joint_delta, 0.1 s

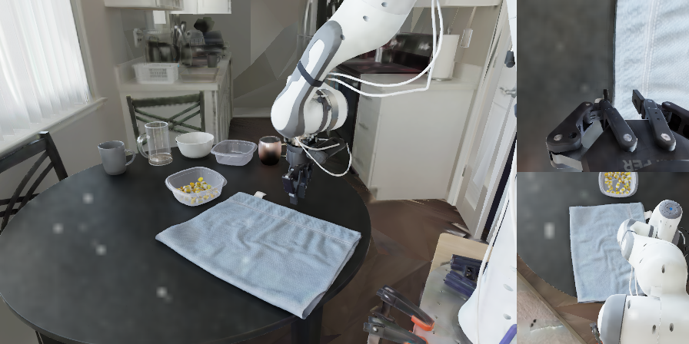R joints -2 21 -16 -130 12 149 -25, 499 -176 58, -2 0 -100, 3 100 0, 42. Camera 128 571 508, 51 -75 -41, -83 -56 0

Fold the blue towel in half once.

R490511509511514508484500
